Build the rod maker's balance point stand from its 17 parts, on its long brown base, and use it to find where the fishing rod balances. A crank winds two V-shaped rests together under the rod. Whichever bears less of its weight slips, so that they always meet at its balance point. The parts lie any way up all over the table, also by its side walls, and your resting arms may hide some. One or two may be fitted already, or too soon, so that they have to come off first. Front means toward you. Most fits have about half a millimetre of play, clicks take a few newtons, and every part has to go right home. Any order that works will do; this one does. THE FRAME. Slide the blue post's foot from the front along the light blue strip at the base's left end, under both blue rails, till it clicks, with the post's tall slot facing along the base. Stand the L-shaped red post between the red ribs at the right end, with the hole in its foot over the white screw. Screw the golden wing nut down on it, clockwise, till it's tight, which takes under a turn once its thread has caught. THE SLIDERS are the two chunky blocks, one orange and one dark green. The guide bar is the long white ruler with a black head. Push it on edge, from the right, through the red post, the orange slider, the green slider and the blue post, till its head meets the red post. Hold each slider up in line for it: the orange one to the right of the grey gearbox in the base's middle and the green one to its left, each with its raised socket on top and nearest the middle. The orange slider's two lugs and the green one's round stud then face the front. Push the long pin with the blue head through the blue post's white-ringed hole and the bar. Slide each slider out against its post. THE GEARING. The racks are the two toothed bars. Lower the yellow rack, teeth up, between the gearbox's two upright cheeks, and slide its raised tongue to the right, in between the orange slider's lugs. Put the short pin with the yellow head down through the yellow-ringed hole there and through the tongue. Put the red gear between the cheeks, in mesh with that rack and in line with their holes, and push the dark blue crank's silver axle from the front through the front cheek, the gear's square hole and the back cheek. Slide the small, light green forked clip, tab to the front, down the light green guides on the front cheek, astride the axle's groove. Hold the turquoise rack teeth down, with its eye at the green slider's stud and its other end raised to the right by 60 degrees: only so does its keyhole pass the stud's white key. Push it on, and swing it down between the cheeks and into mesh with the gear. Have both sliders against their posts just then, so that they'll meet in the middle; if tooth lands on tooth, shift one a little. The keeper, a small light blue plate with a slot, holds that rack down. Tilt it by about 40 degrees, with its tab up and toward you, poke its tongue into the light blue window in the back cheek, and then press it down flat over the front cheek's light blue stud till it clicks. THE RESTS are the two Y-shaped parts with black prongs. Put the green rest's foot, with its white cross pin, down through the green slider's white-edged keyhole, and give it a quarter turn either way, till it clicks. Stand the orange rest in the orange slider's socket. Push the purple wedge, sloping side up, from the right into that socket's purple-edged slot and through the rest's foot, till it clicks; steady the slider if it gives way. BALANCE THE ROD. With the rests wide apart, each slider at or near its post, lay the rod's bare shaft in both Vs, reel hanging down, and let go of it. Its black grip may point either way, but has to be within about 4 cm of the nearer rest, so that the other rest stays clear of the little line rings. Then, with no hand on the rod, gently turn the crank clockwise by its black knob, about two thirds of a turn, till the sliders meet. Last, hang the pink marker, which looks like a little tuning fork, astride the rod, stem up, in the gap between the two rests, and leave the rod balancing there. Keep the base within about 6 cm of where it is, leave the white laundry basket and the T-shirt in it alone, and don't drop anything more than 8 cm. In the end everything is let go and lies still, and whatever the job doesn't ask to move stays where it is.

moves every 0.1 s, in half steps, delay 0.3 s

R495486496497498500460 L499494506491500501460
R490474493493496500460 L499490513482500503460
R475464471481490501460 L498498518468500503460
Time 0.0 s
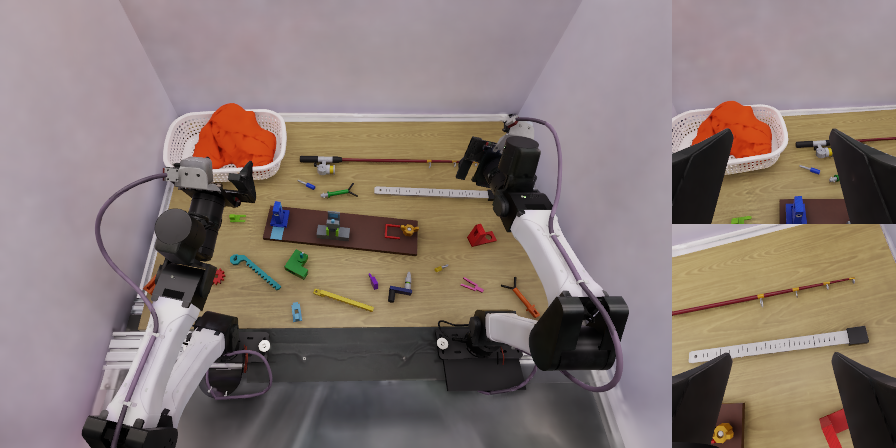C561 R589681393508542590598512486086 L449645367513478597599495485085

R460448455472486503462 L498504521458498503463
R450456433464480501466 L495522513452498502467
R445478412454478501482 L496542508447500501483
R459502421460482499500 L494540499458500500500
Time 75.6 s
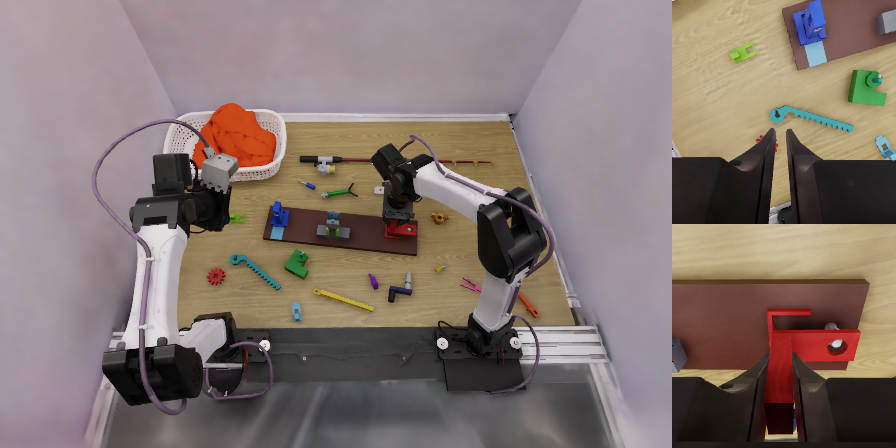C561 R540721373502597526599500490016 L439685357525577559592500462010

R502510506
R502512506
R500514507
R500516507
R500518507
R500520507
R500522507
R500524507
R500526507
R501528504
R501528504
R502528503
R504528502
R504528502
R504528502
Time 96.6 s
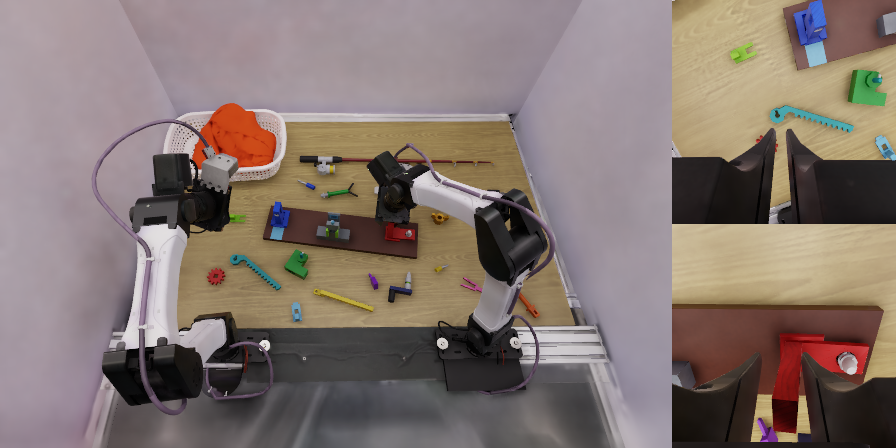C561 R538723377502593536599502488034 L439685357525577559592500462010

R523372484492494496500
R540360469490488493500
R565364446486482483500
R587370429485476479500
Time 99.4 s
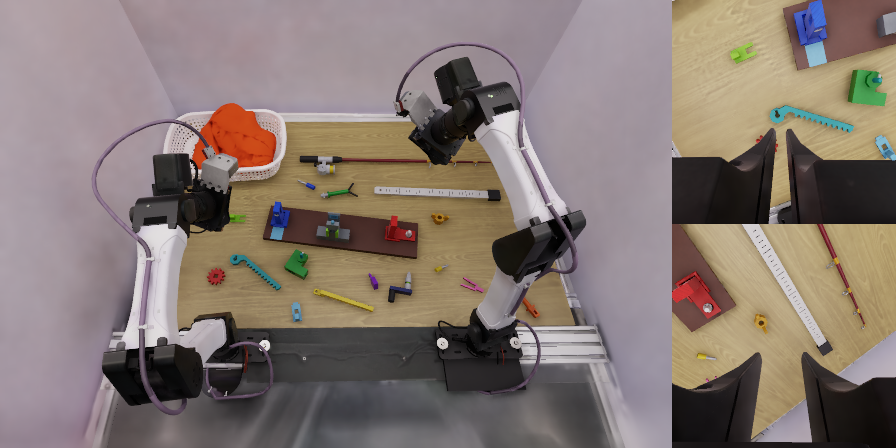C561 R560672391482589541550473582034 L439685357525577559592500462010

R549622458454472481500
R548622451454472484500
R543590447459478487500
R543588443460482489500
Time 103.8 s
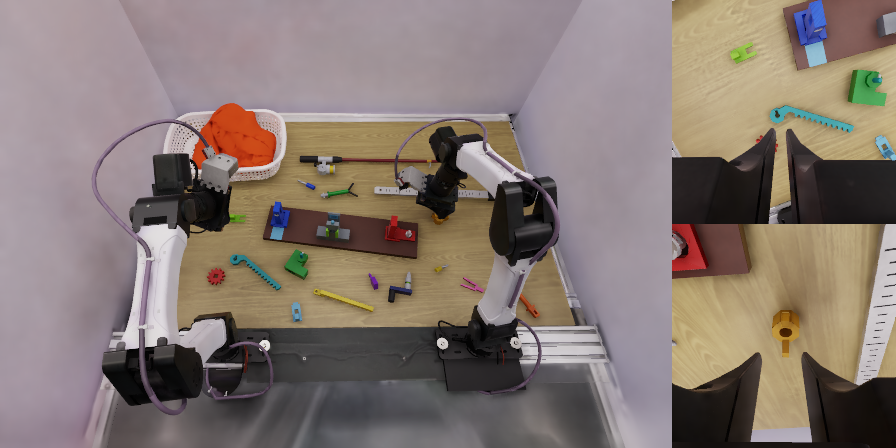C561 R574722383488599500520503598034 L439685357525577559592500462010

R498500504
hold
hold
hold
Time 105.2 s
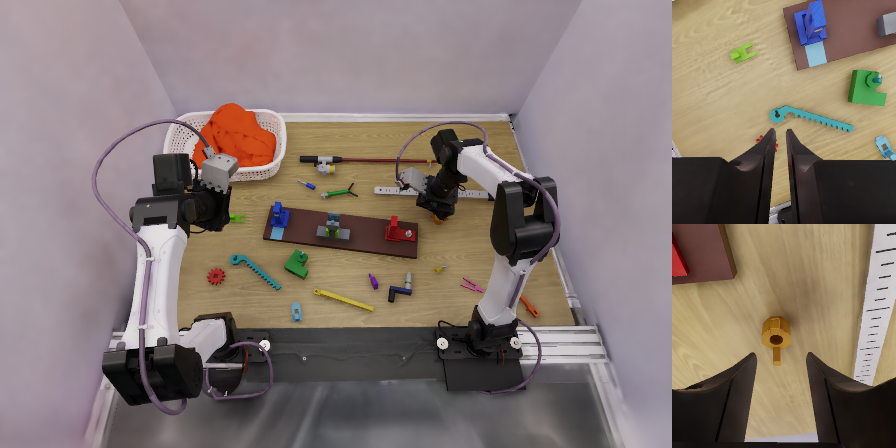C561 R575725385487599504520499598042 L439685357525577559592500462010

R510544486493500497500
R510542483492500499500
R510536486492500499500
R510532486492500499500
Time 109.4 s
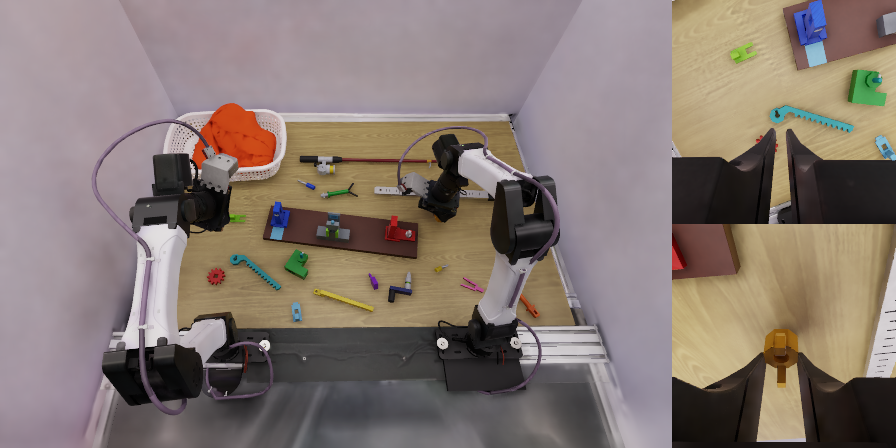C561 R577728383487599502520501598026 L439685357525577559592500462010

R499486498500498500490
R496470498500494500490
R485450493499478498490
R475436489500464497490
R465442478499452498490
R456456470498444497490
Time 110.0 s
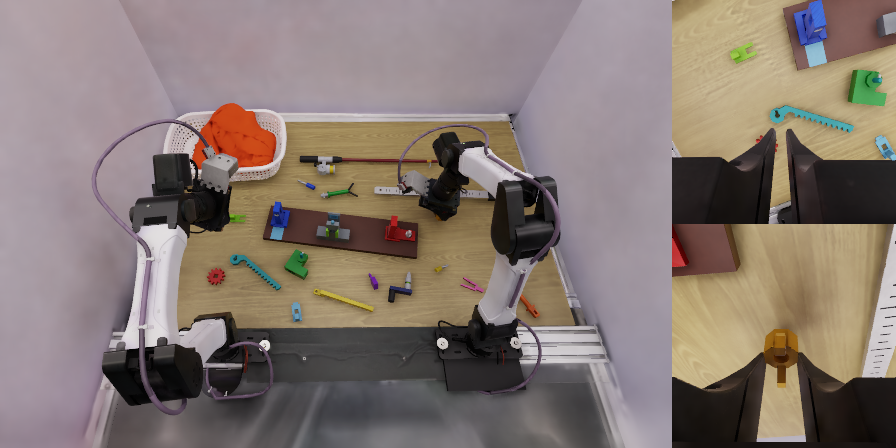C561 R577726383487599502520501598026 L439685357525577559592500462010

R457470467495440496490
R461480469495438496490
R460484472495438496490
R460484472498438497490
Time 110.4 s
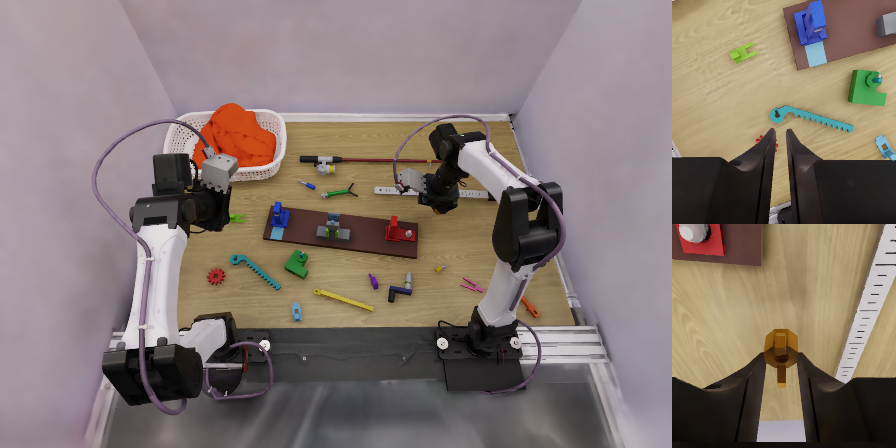C561 R572716381487599500496499600026 L439685357525577559592500462010

R459486473498438497490
R459488473498438497490
R461494469498438497490
R462498468498438497490
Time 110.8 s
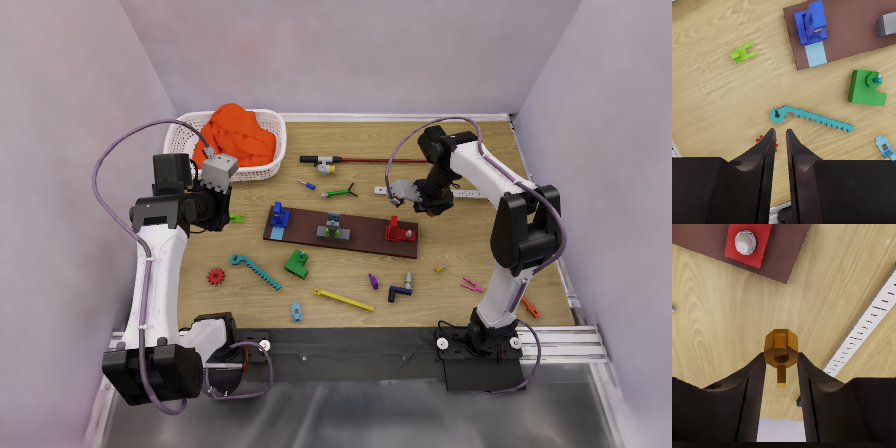C561 R566714379488599496468500595026 L439685357525577559592500462010

R464502467498436497490
R466510463495436496490
R471528459494442495490
R477538460493450493490
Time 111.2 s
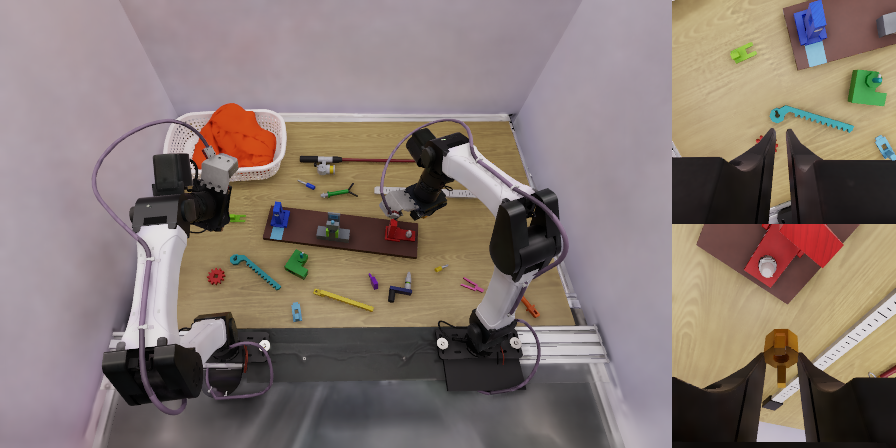C561 R559711376489599495443498582026 L439685357525577559592500462010

R483540466494458495490
R487530478497468495490
R491528487498476497490
R494528492500482497490
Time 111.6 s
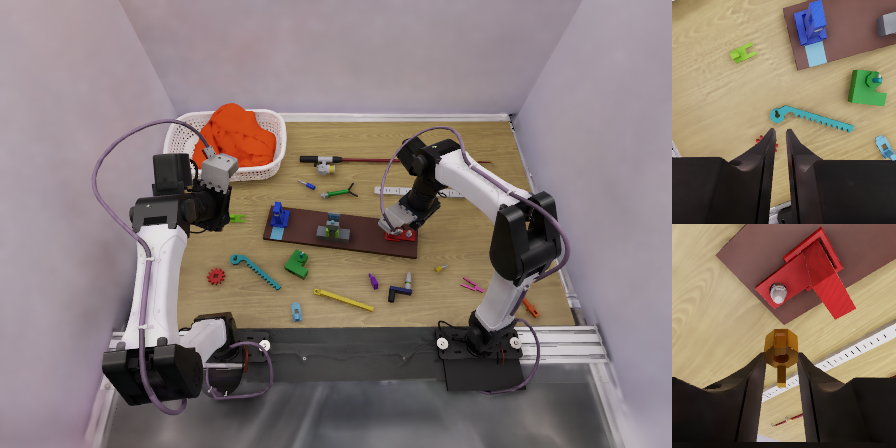C561 R555714371491599489425500566026 L439685357525577559592500462010

R496532491500486497490
R497534490499488496490
R496532491499490496490
R495528493500490497490
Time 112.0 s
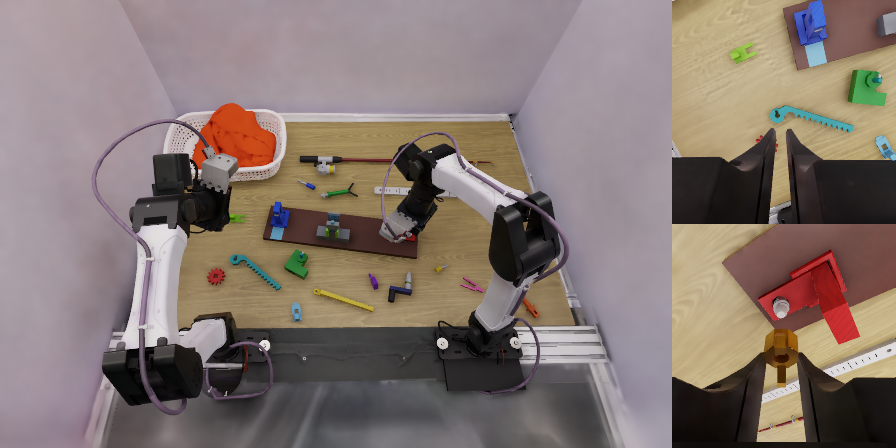C561 R554716370492599488419501559026 L439685357525577559592500462010

R497526492499492496490
R500522493499494496490
R500518493499494496490
R501518492498496497490
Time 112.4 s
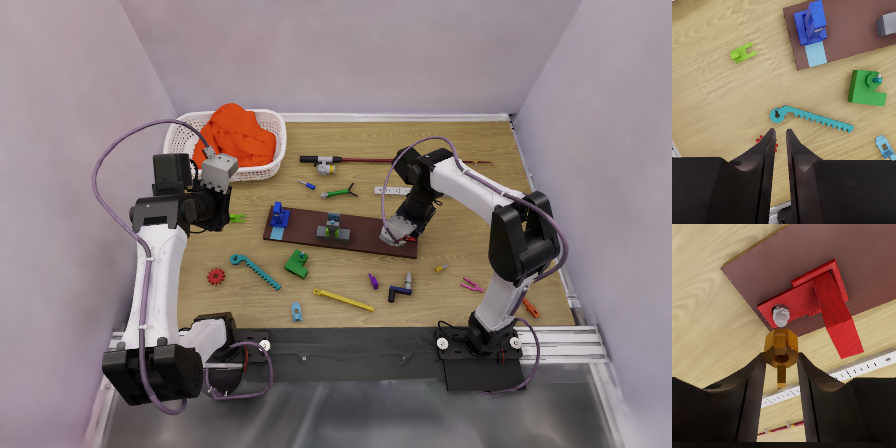C561 R553718370492599489418500557026 L439685357525577559592500462010

R500518490497496495490
R501516492497496495490
R501510494
R503510498
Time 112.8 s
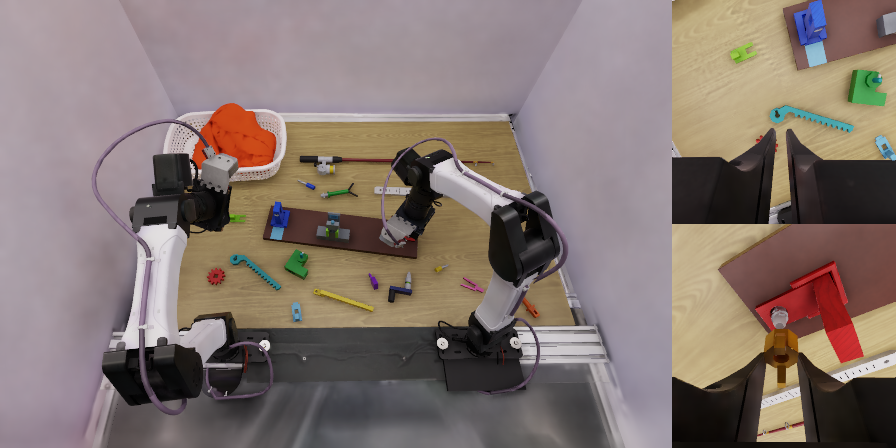C561 R553719369492599488417500557026 L439685357525577559592500462010

R504508499
R503506500
R502506499
R502506499
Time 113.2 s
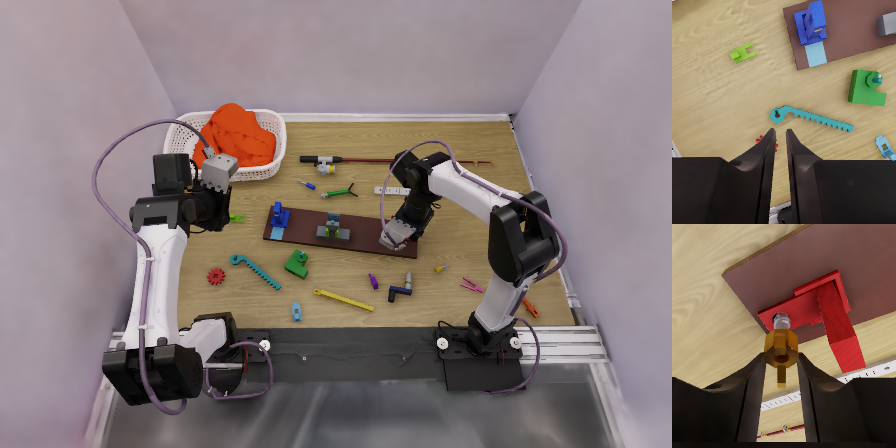C561 R553720369493599488417501555026 L439685357525577559592500462010

hold
hold
hold
hold
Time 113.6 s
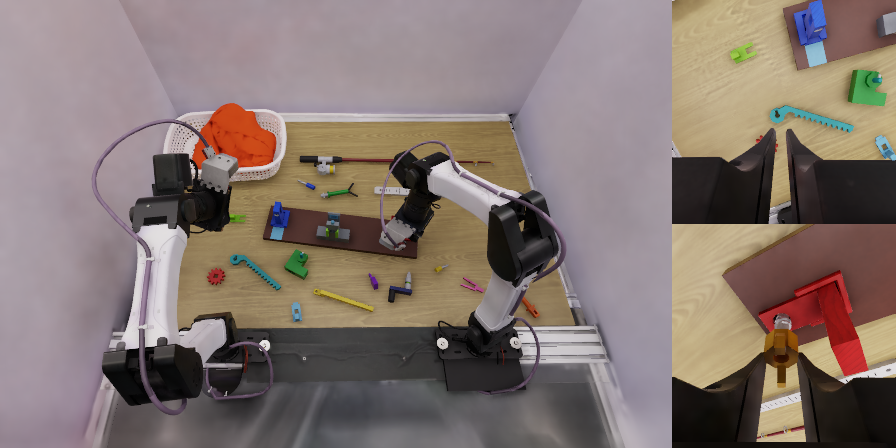C561 R553720369494599487417502555026 L439685357525577559592500462010

hold
R500504500503500500490
R498510501
R498510501
R496502505
R496498505
R497498502
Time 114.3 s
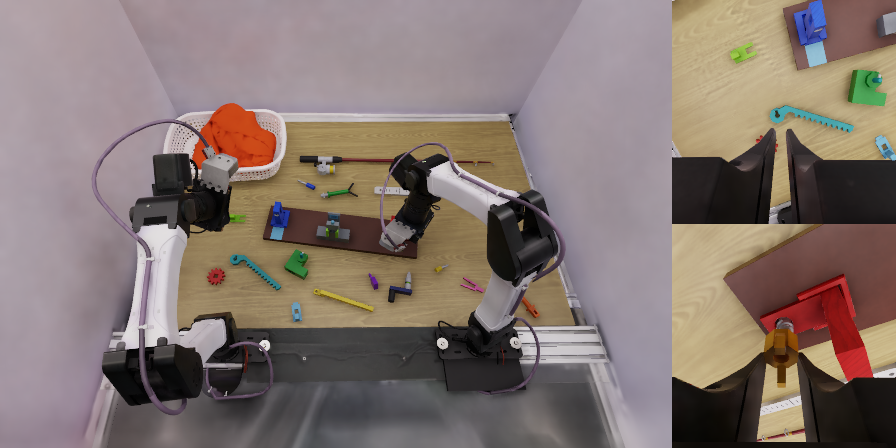C561 R553722368494599487417502555026 L439685357525577559592500462010

hold
hold
R498502501
R497506500
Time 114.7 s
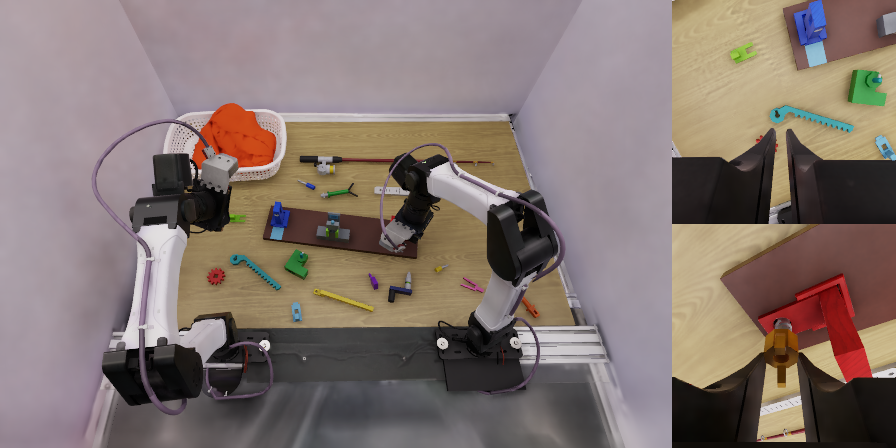C561 R553722369494599488417501555026 L439685357525577559592500462010

R499510498
R499514498
R499516498
R498516501
R500516500
R499516498499500498490
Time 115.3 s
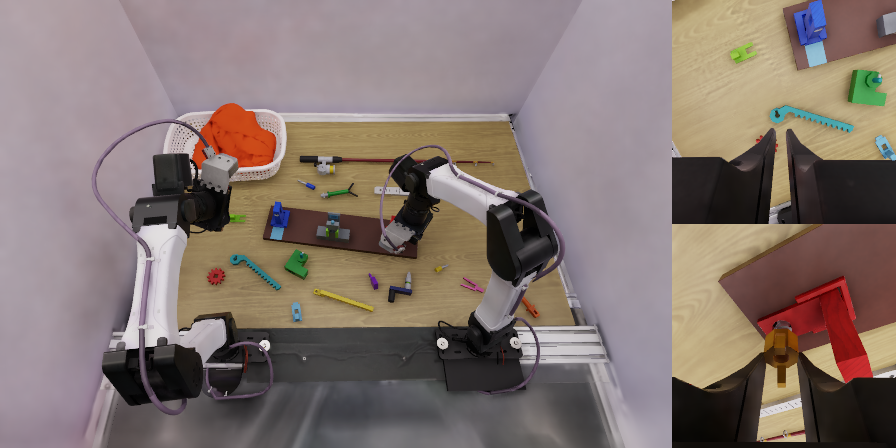C561 R553724369493599488416501555026 L439685357525577559592500462010

R500512497
R500512497
R500510497
R500506497
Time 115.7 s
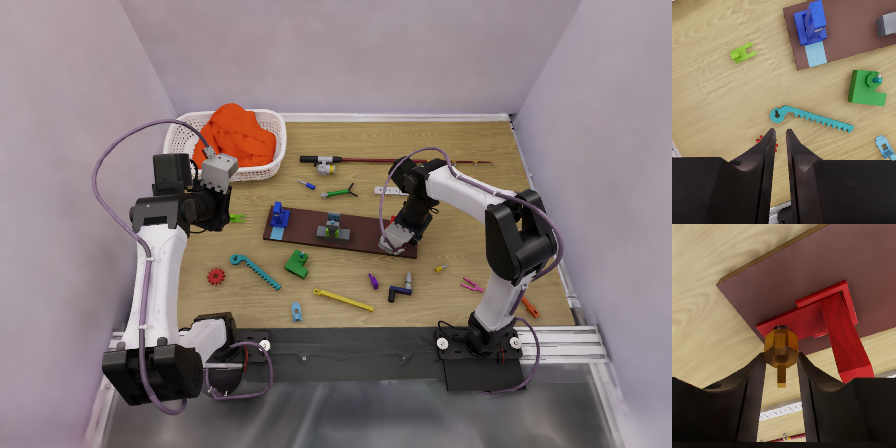C561 R553725369494599489416501555026 L439685357525577559592500462010

R502506496
R500506497
R500506497
R502506496
R500506497
R502506496
R500506497
R500506497
R502506499
R500506497498512501490
R500504497500524503490
R500504497500538503490
R502504499500550503490
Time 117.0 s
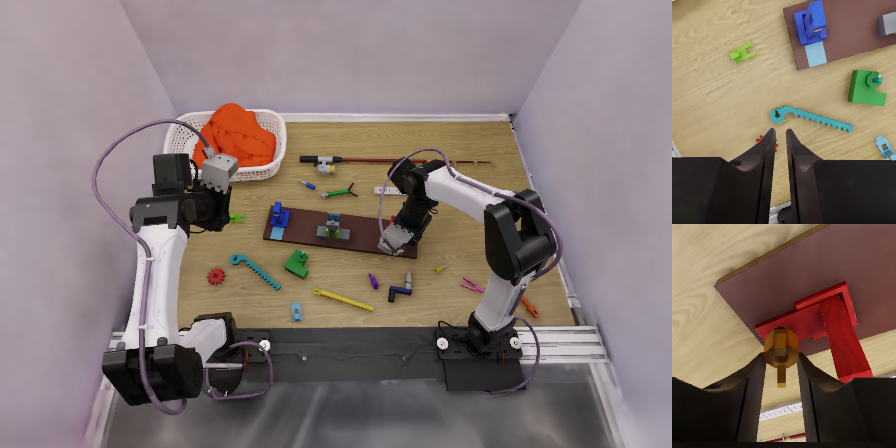C561 R553725369494599489417501555026 L439685357525577559592500462010

R500506500500558503490
R500506500500564503490
R503506500500566503490
R503506500500566503490
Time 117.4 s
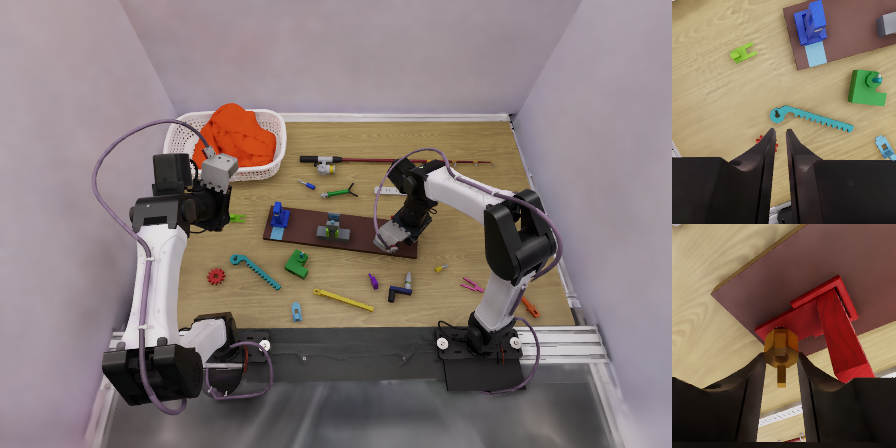C561 R553725369493599490425501567026 L439685357525577559592500462010

R503506500500568503490
R503506500500566503490
R503506500500566503490
R503506500500568503490
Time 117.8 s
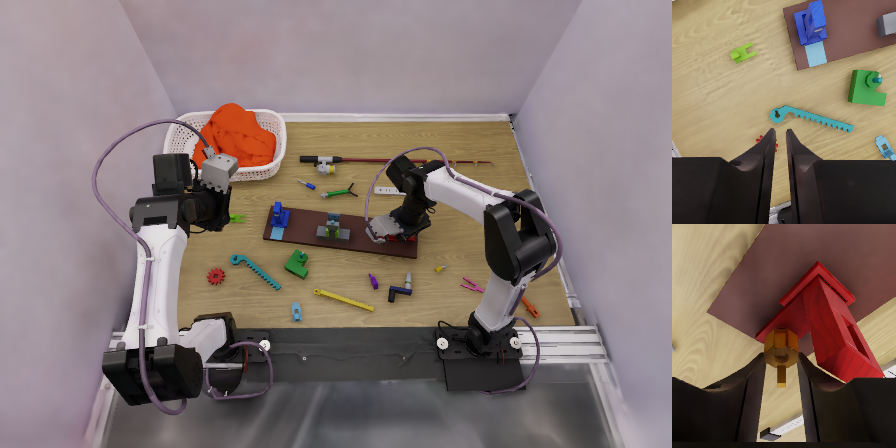C561 R553725369490599494447500585026 L439685357525577559592500462010

R504506502500568503490
R504506502498568501490
R504506502498566501490
R504506502497566502490
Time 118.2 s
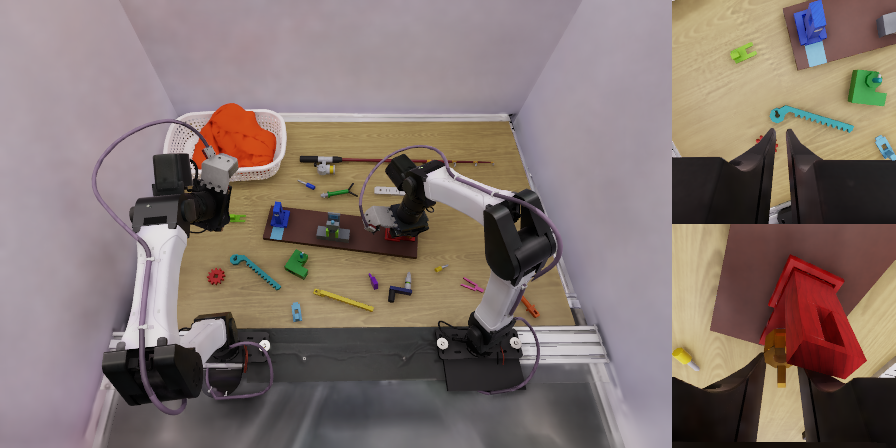C561 R553725368488599498478499598026 L439685357525577559592500462010

R504506502497568502490
R504506502498568504490
R503506500498568504490
R503506500498568504490
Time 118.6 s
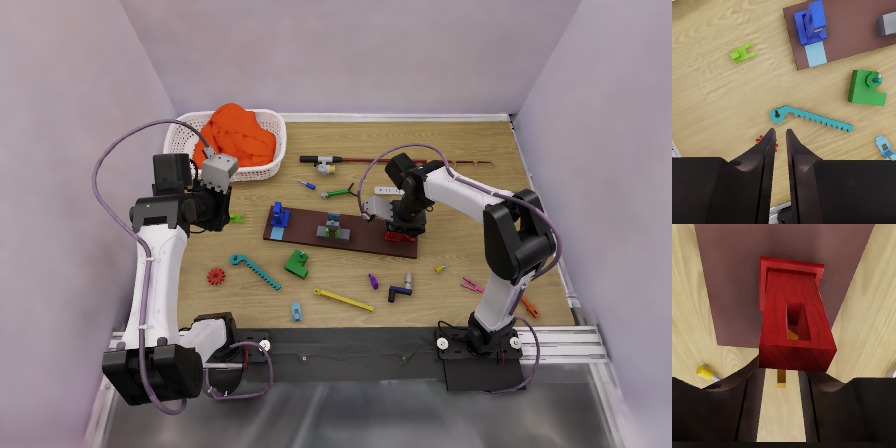C561 R553725368489599502506498600026 L439685357525577559592500462010

R503506500496568505490
R503506500496568505490
R503506500496568505490
R503506500496570505490
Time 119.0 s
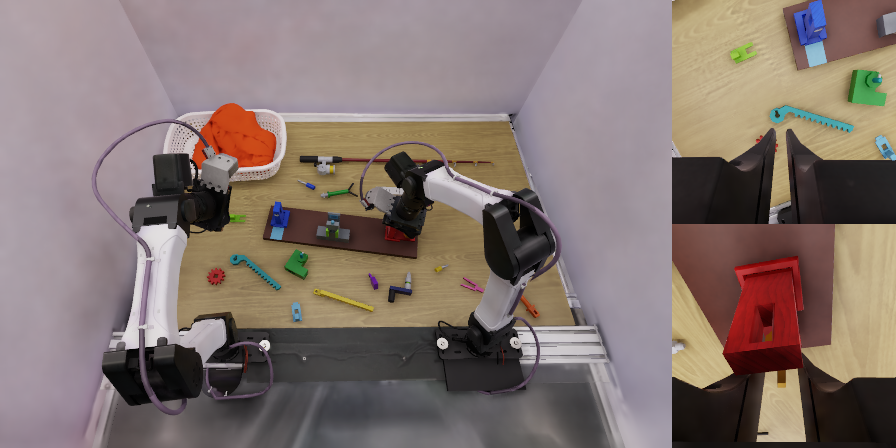C561 R553726368490599506534497594026 L439685357525577559592500462010

R503506500498570504490
R503506500495570503490
R503506500497568502490
R503506500495568503490
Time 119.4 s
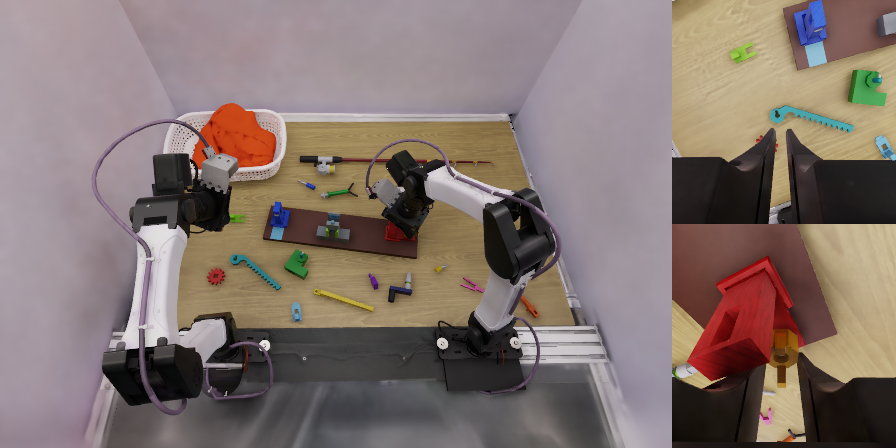C561 R552726368491599509557497582026 L439685357525577559592500462010

R503506500498568504490
R503506500496570505490
R504506499496570505490
R503506498496568505490
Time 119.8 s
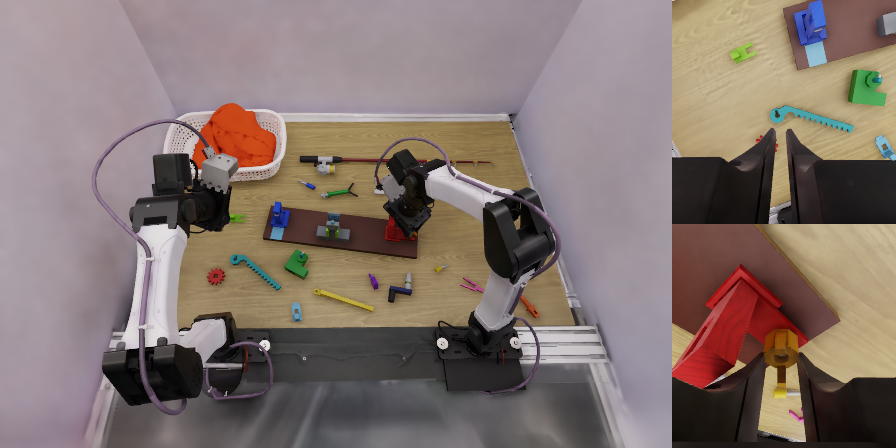C561 R552726368495599512580497559026 L439685357525577559592500462010

R502506499497568502490
R502506499497568502490
R503506500497568502490
R504506499498570504490
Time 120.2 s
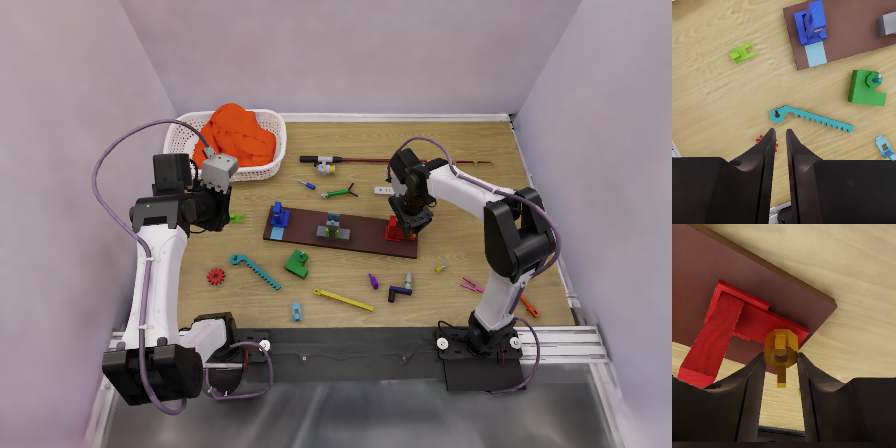C561 R552726368498599514594498533026 L439685357525577559592500462010

R503506498496568505490
R502506499496568505490
R502506499497568502490
R503506498497568502490
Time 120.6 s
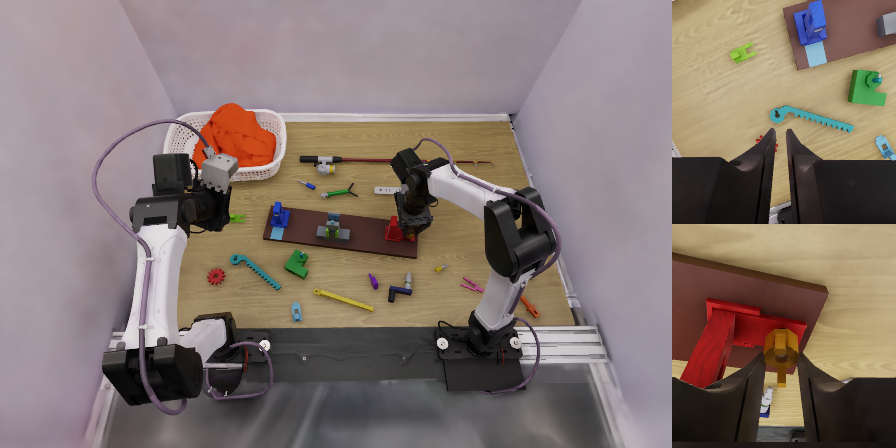C561 R552726368502599514600498504026 L439685357525577559592500462010

R504506499497568502490
R504506499497570502490
R504506499497570502490
R504506499498568501490
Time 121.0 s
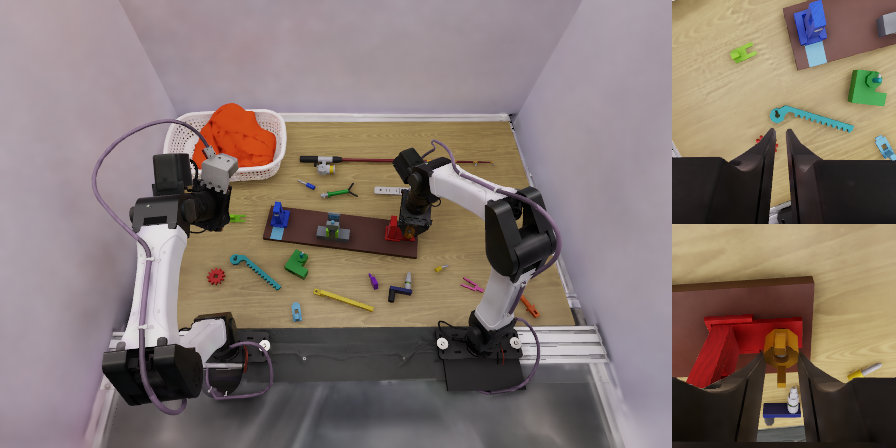C561 R552726368505599513598498479026 L439685357525577559592500462010

R504506499498568501490
R503506498497568502490
R503506498497568502490
R503506498497568502490
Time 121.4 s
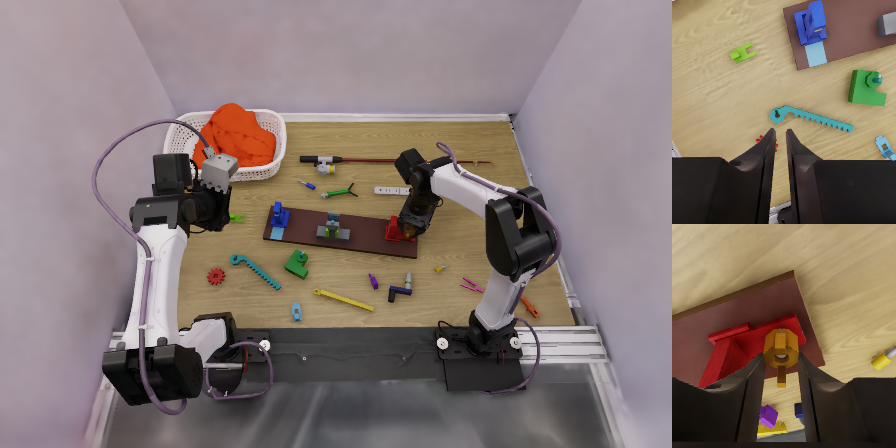C561 R552726369508599511587498451026 L439685357525577559592500462010

R505506497498568501490
R505506497498568501490
R505506497500568503490
R505506497498568504490
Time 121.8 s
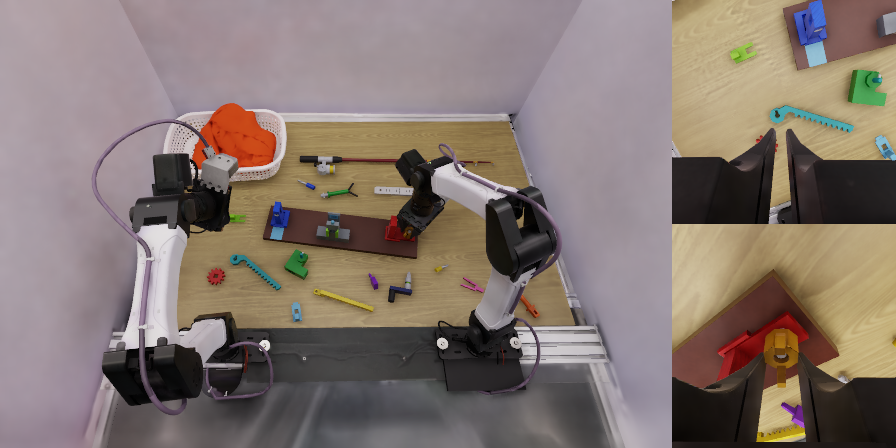C561 R552726369512599508566498425026 L439685357525577559592500462010

R505506497498568504490
R505506497497568502490
R505506497497564502490
R502506496497558502490
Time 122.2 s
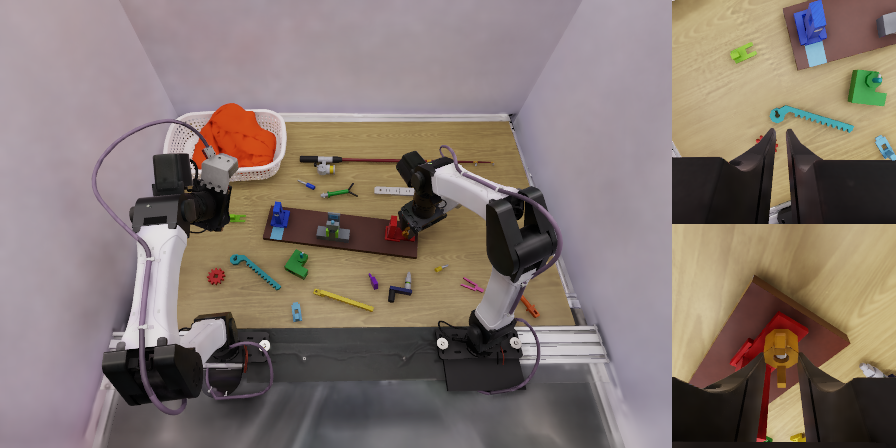C561 R552727369514599505542499409026 L439685357525577559592500462010

R504506495497540502490
R503506498498526501490
R503506498498516501490
R503506498498510501490
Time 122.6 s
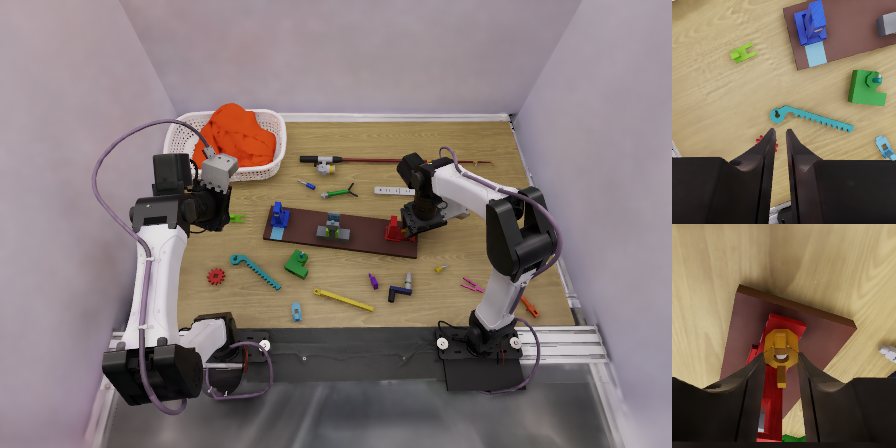C561 R552727369514599502520499402026 L439685357525577559592500462010

R503506498498508501490
R503506498498506501490
R503506498
R503506498
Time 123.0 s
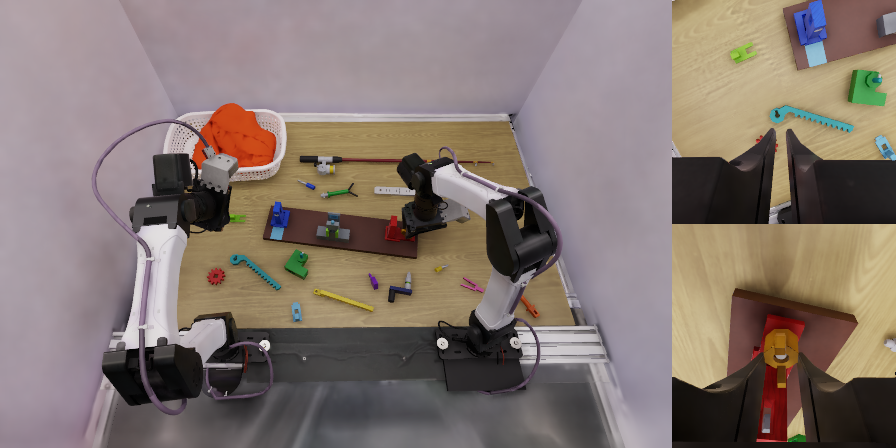C561 R552727369515599501513499401026 L439685357525577559592500462010

R503506498
R503506498
R503506498
R502506496
R503506498
R502502499498502501518
R502500499500500500518
R502500499500500500517
R499490506
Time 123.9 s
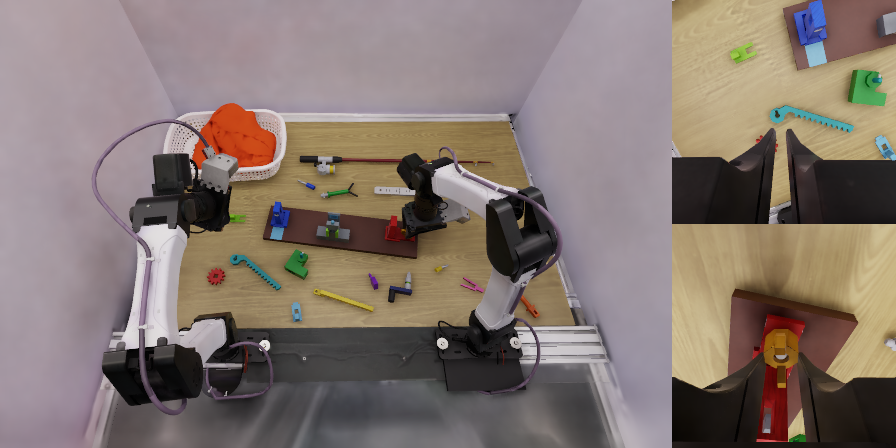C561 R552727369515599501513499401026 L439685357525577559592500462010

R496482512507500503500
R496482512507500503500
R498474511507500503500
R501466512507500503500
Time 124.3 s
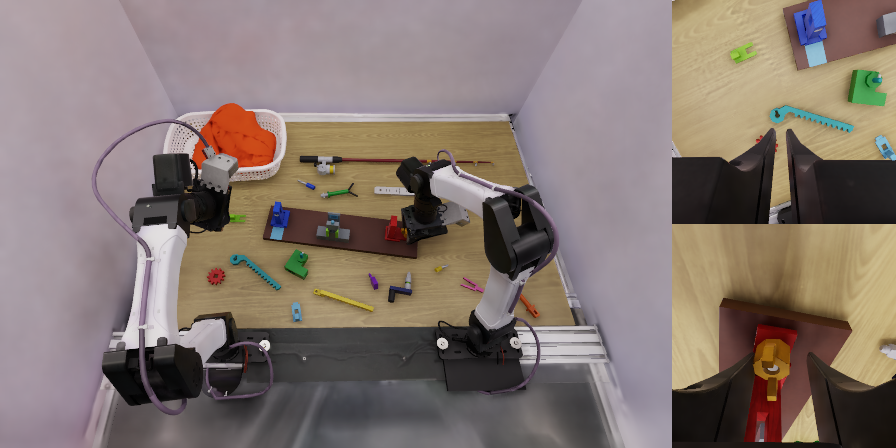C561 R553729367516599498513496401043 L439685357525577559592500462010

R501458512507500503500
R503452515508500504500
R505456511507500503500
R506464505
R505472504
R505474504
R505474507
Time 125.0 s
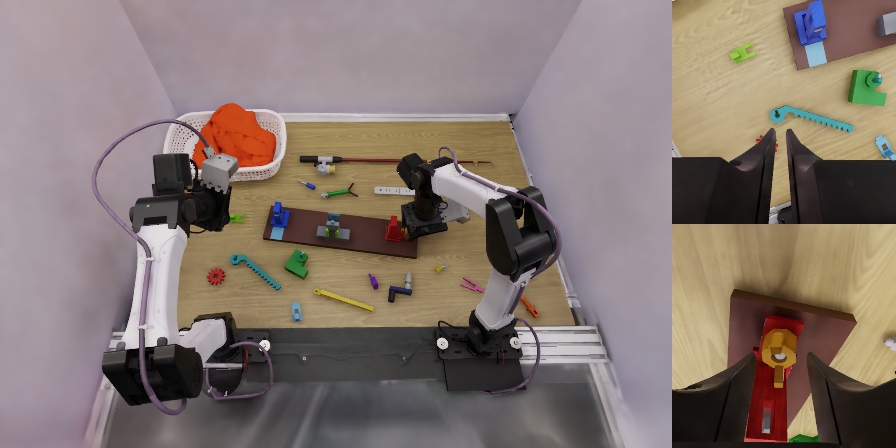C561 R552726369515599500513498401043 L439685357525577559592500462010

R505476507
R505478507
R504486502
R506494501
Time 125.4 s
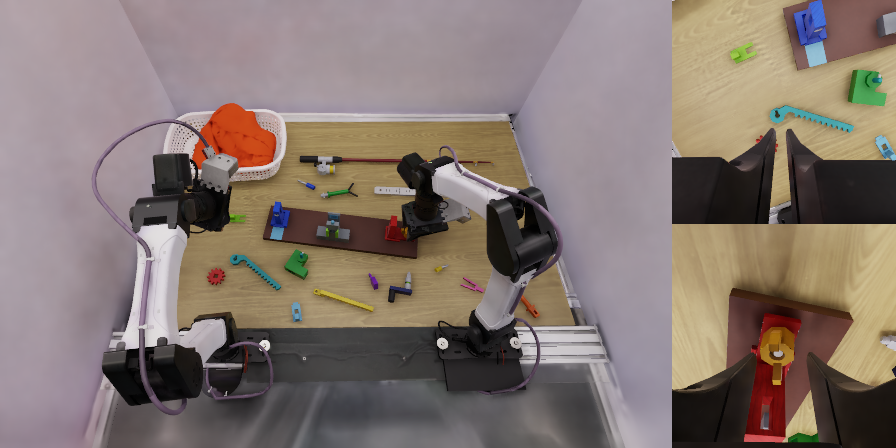C561 R552725369515599500513498401043 L439685357525577559592500462010

R504500499
R503502500
hold
hold
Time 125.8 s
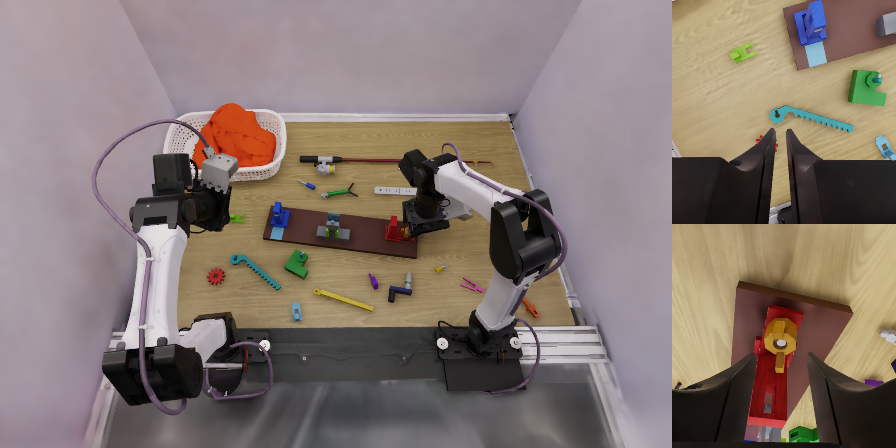C561 R553723369514599501513500401043 L439685357525577559592500462010

hold
R504490502500500500460
R510478503500500500460
R530460498499500506469
R550450491497500510500
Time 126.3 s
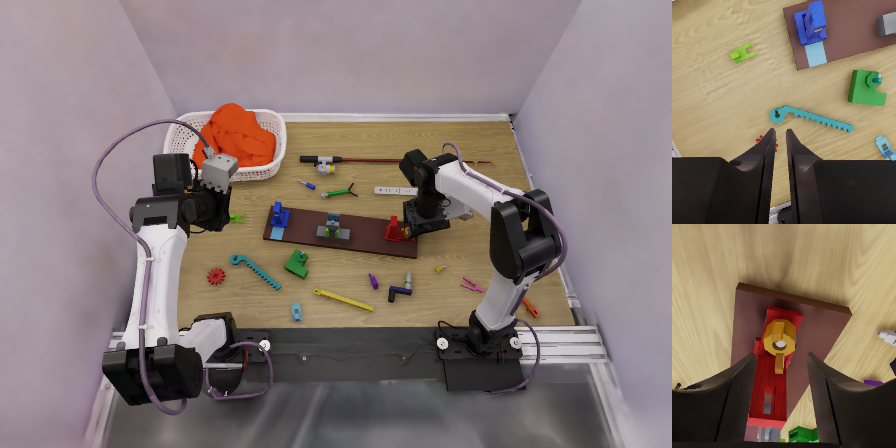C561 R553723369514599501513499401031 L439685357525577559592500462010

R558482481496498515500
R550518474496496518500
R536552467493492517500
R514552475493492515500
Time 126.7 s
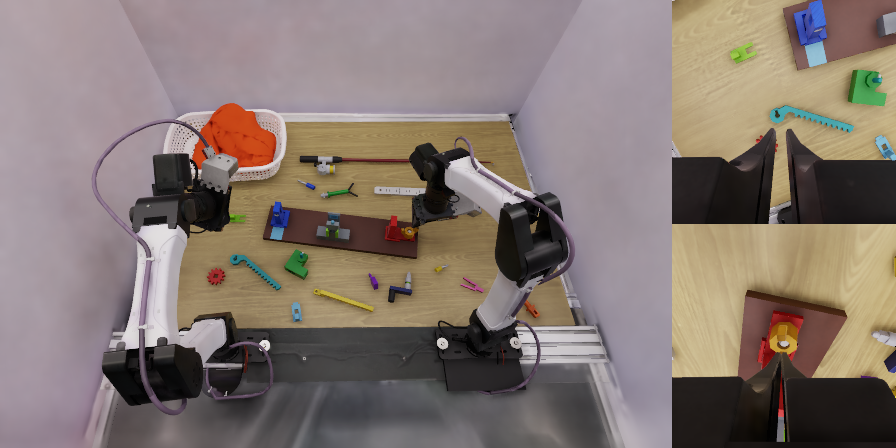C561 R558717370512599502511501401000 L439685357525577559592500462010

R495546493500492514500
R485540503505494511500
R484544499504496509500
R487542499503498508500
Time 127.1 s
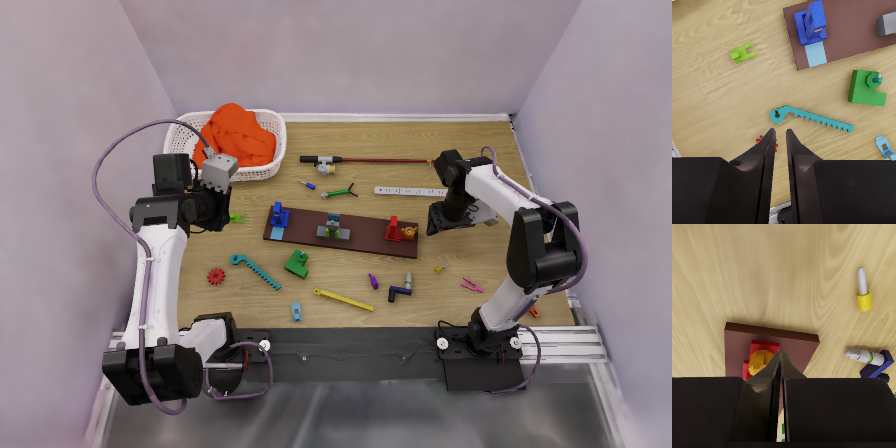C561 R566722365506600497512497401000 L439685357525577559592500462010

R488538501503498508500
R488532501502498506500
R487530499500500507500
R486532498
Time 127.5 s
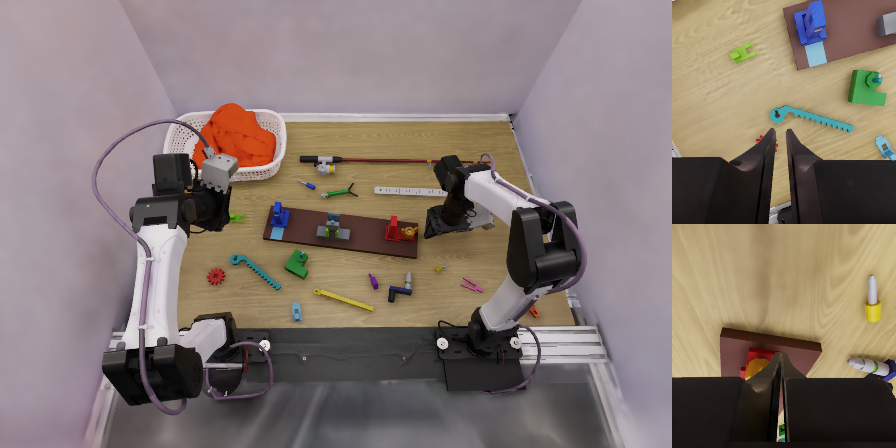C561 R565725365504600499513499401000 L439685357525577559592500462010

R484534494
R483536493
R485532493
R487530492
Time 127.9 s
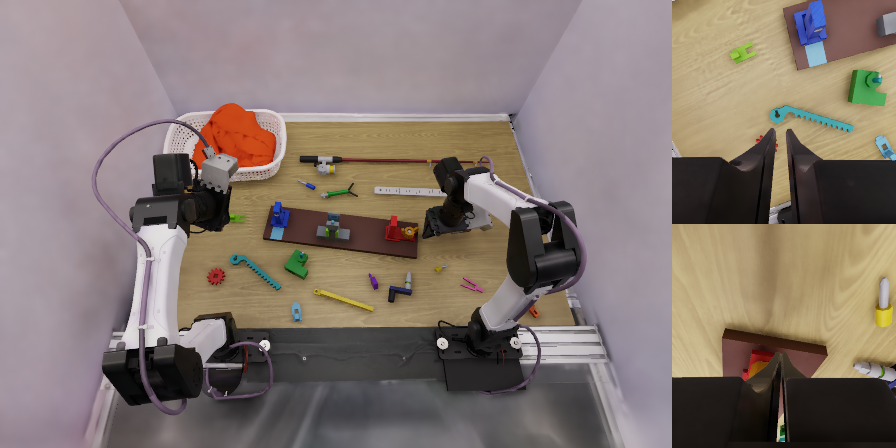C561 R564727366502600501513501401000 L439685357525577559592500462010

R487526492
R489524491
R487524489
R487524489
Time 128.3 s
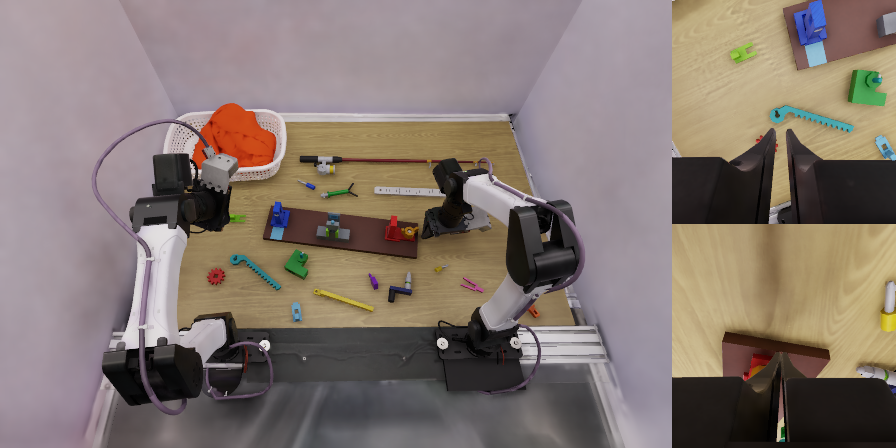C561 R564728366502600502513502401000 L439685357525577559592500462010

R489522491
R491512494
R494504499
hold
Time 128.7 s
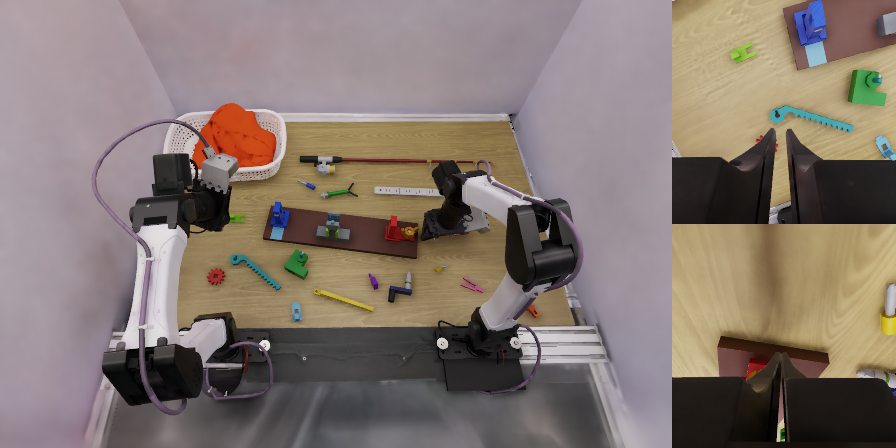C561 R563731365501600499513499401000 L439685357525577559592500462010

hold
hold
hold
R496498501
